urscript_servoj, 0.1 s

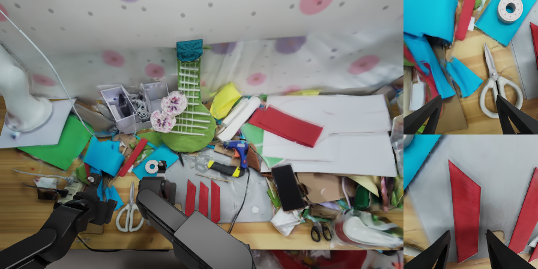R joints -64 -7 91 -43 -87 -53 68, 522 36 27, -1 -6 -100, -2 -100 6, 47. L joints 66 -44 -90 97 83 40 -46, 498 218 100, 40 -9 -91, -24 -97 0, 69. Camera 384 -88 836, 43 -1 -90, 0 -100 1
servoj([-1.1252, -0.1303, 1.5868, -0.7553, -1.5147, -0.9311, 1.1850]) # right
rq_move(136) # right
servoj([1.1437, -0.7757, -1.5763, 1.6976, 1.4419, 0.7027, -0.8115]) # left
rq_move(78) # left

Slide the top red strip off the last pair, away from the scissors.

servoj([-1.1310, -0.1414, 1.5884, -0.7359, -1.5130, -0.9242, 1.1857]) # right
rq_move(132) # right
rq_move(77) # left
